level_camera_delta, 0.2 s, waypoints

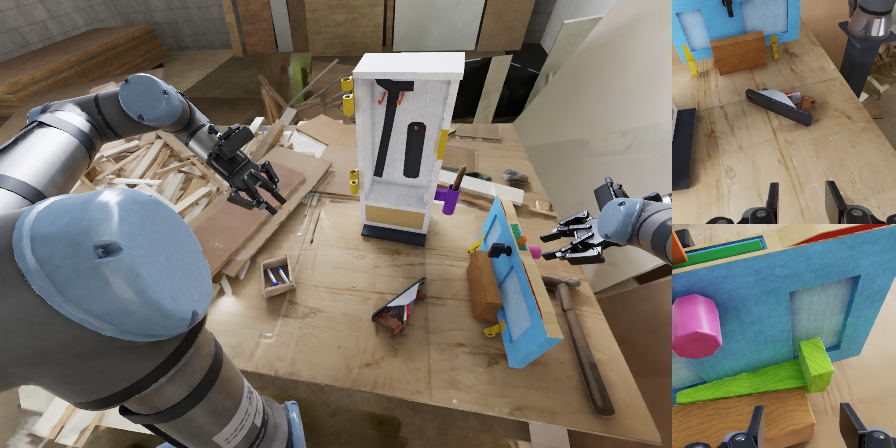R 449 580 402, -64 73 23, 39 5 92, 55. L -185 432 463, 63 70 -33, -46 0 -89, 35. Camera 734, -8 74 67, 99 10 0

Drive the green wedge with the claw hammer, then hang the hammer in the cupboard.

R528513416488554496499 L500500500500500500501
